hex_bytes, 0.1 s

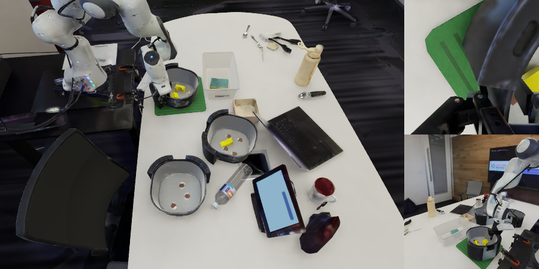R -199 1050 931, 6 99 16, 37 -17 92, 36. Camera 1120, 0 83 55, 100 0 0

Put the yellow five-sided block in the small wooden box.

80080178D80080080096A
